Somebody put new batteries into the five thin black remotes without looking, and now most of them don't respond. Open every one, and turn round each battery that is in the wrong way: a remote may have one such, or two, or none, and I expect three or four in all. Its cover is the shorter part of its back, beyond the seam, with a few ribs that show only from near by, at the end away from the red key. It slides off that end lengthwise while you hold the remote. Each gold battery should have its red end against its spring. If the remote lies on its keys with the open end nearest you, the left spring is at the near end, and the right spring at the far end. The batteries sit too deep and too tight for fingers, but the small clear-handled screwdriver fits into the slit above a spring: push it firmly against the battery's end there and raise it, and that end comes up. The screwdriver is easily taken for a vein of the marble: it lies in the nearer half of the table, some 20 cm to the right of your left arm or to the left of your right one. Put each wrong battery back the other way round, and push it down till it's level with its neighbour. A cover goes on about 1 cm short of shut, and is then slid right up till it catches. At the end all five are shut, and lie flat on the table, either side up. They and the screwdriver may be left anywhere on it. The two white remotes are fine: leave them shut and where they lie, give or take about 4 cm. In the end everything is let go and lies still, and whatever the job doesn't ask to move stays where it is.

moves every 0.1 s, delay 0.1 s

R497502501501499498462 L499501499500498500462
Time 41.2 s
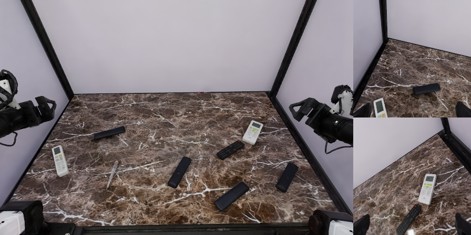C542 R594601365490547588583552481095 L394594368498541591597477513095

R494504502501498496462 L499502498500495500462
R476516502500486489477 L502506496500493500477
R459522503500473483500 L506508494500492499500
R445532504501459476500 L514511491501493499500
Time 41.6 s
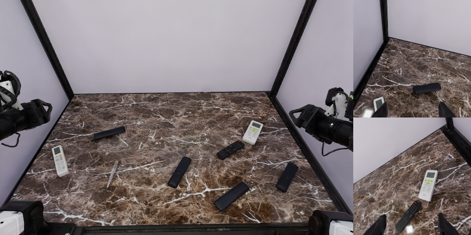C542 R588606365484551585587547489058 L397596368496542590597478514058

R440538505501450473500 L520513490501493498500
R438540505504443474500 L532517488501496498500
R437538504507439476500 L539519488500497497500
R437535502512436480500 L549522487500500497500
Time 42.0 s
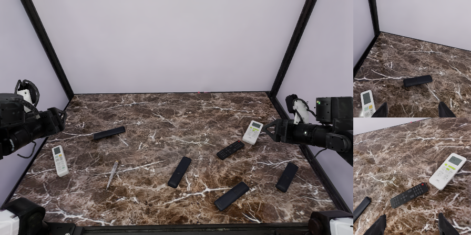C542 R572622366459564565591527530058 L411601364504543590597477507058

R437534499515434484500 L556526488499502498500
R438529499520432491500 L563531487499504500500
R438526500522432497500 L567530487500506499500
R439520504524434504500 L570526487502507499500
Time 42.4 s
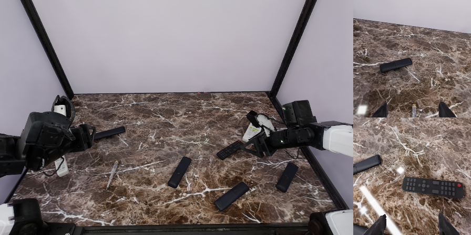C542 R556641364437571532560518578058 L434614358515550585598482493058

R439518506525436509500 L572523488504508498500
R446516507522446513500 L573521487505509498500
R453515507518456514500 L575521487506510498500
R466508504512470512500 L576518487508511496500
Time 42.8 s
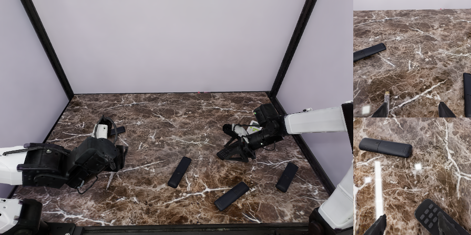C542 R540653367423564503511508599058 L457628351523554581597491478058

R476502503508479510500 L579515487510512495500
R484494500505487508500 L582513487512513495500
R489490499503492507500 L585510487513515495500
R491488498502494506500 L574512489512513495500
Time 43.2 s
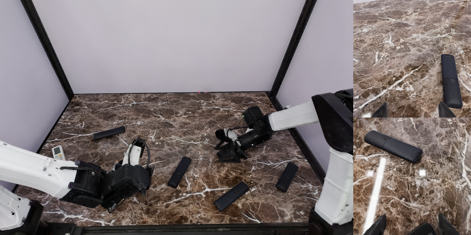C542 R536657368421561496497502600058 L479642344533552579593498462058

R492488498501495506500 L562515491510510496500
R492488498500496505500 L540510495508506496500
R492488498500496505500 L527506498506503497500
R493490499500497504500 L516494501505501495500
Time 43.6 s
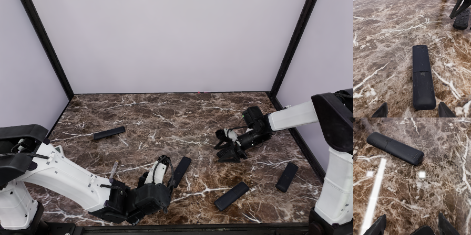C542 R535655368419559495494501600058 L491653341540550577588503453058

R496494499499498503500 L512489503504499495500
R498497498 L510487503504499495500
R500500499 L508488502504499496500
L508489502504499497500
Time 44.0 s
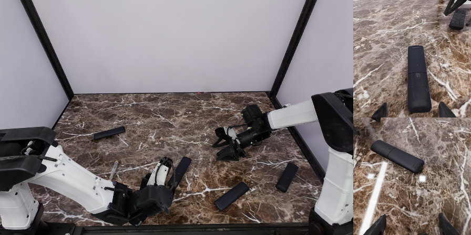C542 R534653368418556493492501600058 L492652341542548577588501452058

L506490502503499498500
L506491502503499498500
L505493502
L503496501
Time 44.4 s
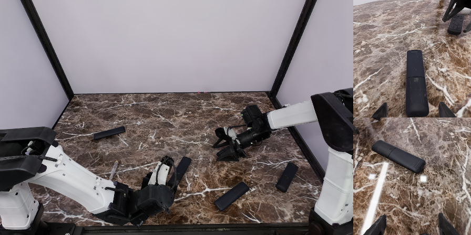C542 R534653367418556493492501600058 L494650342542545579588501453058

hold
hold
hold
L506503503499501499500
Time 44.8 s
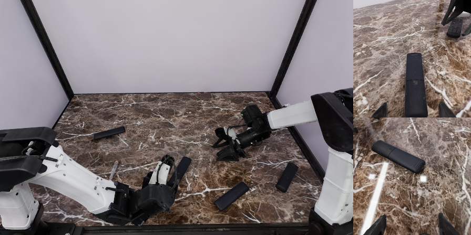C542 R534653368418556493492501600058 L494650342542544579588501453058

L512506507500501497500
L515514513500501497500
L515520517499501497500
L510524518498500498500
L507525516498500498500
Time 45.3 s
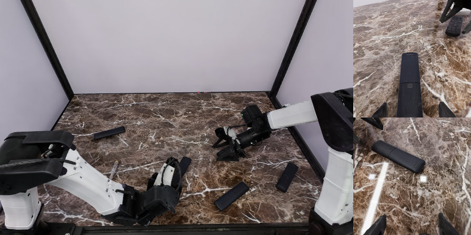C542 R534653368418556493492501600058 L498656345541543580588501453058

L505522509498501499500
L503519505498501500500
L503510503
L503503503
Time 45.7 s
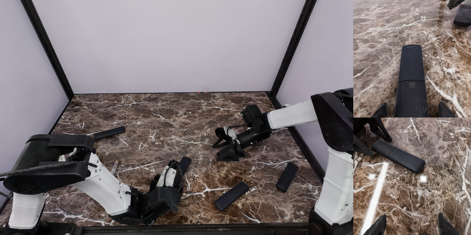C542 R534653368418556493492501600058 L498662347541544580589503454058

L502501503
L500502503
L500502503
L500502503
L500502502
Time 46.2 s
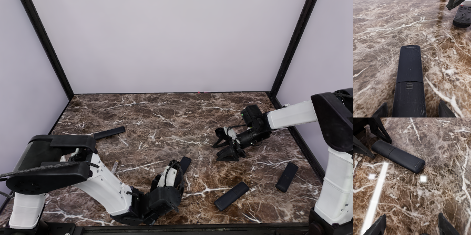C542 R534653368418556493492501600058 L499662347541544580589502454058

L500502501
hold
hold
hold
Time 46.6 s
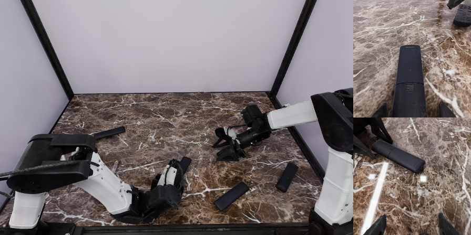C542 R534653368418557493492501600058 L499663347542545579588501453058

hold
hold
L497500501500500500460
L495500502500499500460
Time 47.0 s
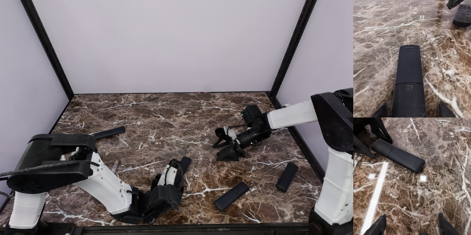C542 R534654368418557493492501600058 L499663347542545579588501453042

L495501502500499500460
L495500501500500500463
L492497499500500504463
L489493499499500507463
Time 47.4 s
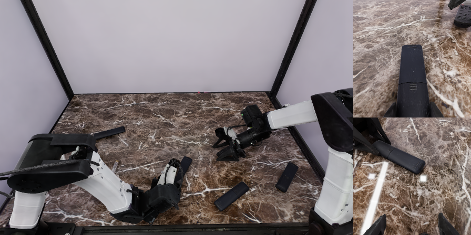C542 R534654368418557493492501600058 L499663348542545579588500453037

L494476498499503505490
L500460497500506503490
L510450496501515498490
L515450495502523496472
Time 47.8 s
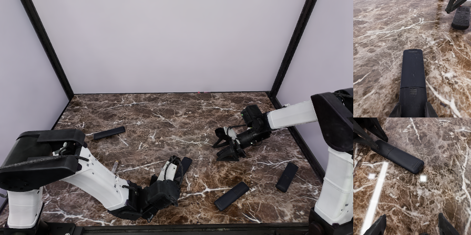C542 R534654368418557493492501600058 L500654347545545577586500449000

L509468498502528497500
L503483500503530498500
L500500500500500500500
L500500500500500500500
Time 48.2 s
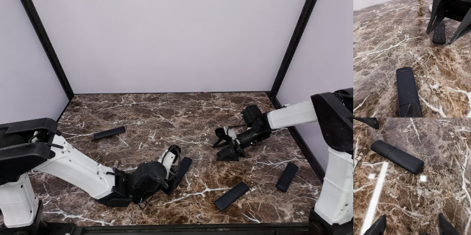C542 R534654368418557493492501600058 L499649351559545567576499434000

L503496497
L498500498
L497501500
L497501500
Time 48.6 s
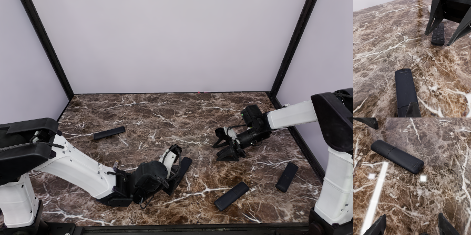C542 R534654368418557493492501600058 L501648349559544568576499435000

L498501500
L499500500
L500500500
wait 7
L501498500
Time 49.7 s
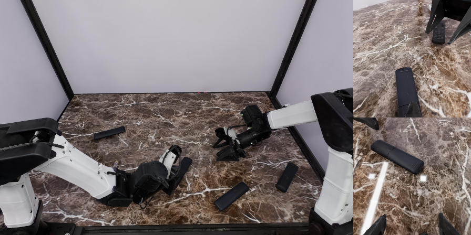C542 R534654368418557493492501600058 L501648349558545568576499435000

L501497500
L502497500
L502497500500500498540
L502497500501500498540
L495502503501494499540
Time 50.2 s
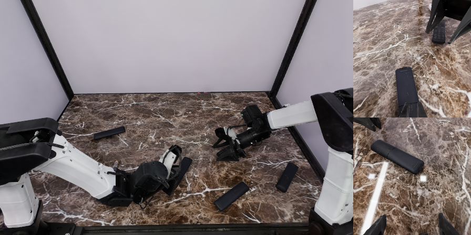C542 R534654368418557493492501600058 L501648349558545568576499435038

L490507505501488498519
L490514502501484499514
L492522498501483500505
L498525492500488500500
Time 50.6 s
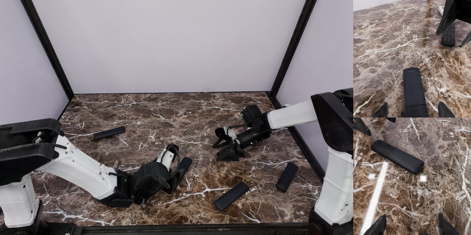C542 R534654368418557493492501600058 L499650351550543575583498445057

L500525491500491500500
L497526495500494501500
L497527496501496502500
L496525497501498502500
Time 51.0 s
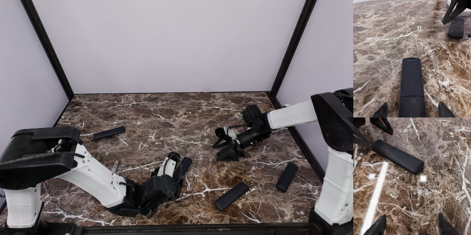C542 R534654368418557493492501600058 L499658349545545577587499450057

L497521497501499502500
L498512497
L499506497
L499503497
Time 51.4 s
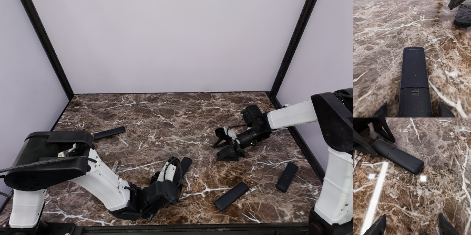C542 R534654368418557493492501600058 L498662349543546578587500451057

L498504497
L498504497
L498504497
L498505497
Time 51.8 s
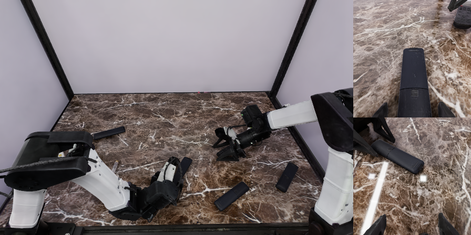C542 R534654368418557493492501600058 L499662349544545578587500451057

L497505498
L497504499
L497502500
L497502500
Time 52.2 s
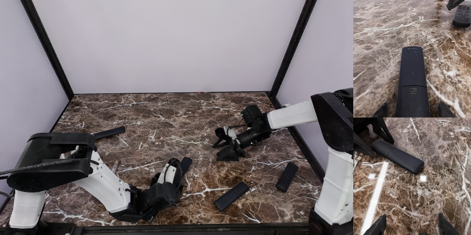C542 R534654368418557493492501600058 L499662348544544578587500451057

L497502500
L497502500
L498501500
hold
